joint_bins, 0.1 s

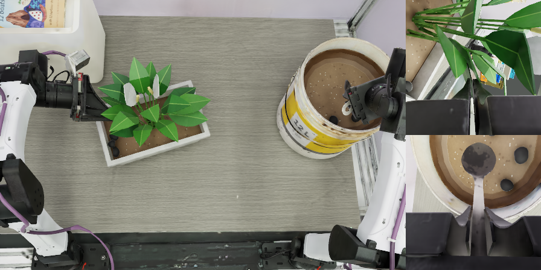R joints -12 88 113 -80 5 55, 331 -361 327, 53 -20 -82, -81 -41 -42, 15. L joints 6 107 92 -77 69 7, 327 184 228, 8 -93 -37, -4 -37 93, 0. Camera 3 0 1054, 31 -4 -95, -1 -100 4

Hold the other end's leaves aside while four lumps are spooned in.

126 125 120 133 126 128 0 128 128 128 128 128 128 0
